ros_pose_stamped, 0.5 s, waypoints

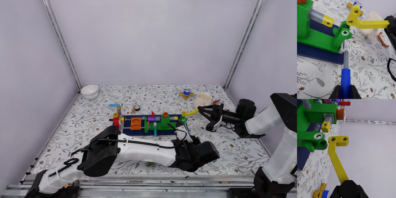R 350 -253 144, 47 88 -8, -2 10 99, 19. L 221 -167 91, 87 -23 -43, 2 -87 49, 12. Camera -173 6 660, 77 2 -64, 1 -100 -2
right_pose: {position: {x: 0.3505, y: -0.2526, z: 0.1436}, orientation: {x: 0.154, y: 0.719, z: 0.651, w: 0.186}}
right_gripper: {position: 0.0195}
left_pose: {position: {x: 0.2207, y: -0.1671, z: 0.0914}, orientation: {x: 0.836, y: 0.136, z: 0.486, w: 0.217}}
left_gripper: {position: 0.0121}

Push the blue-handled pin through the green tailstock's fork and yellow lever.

right_pose: {position: {x: 0.3498, y: -0.2526, z: 0.1343}, orientation: {x: 0.160, y: 0.721, z: 0.649, w: 0.181}}
right_gripper: {position: 0.0000}
left_pose: {position: {x: 0.2232, y: -0.1662, z: 0.0922}, orientation: {x: 0.835, y: 0.140, z: 0.487, w: 0.216}}
left_gripper: {position: 0.0000}
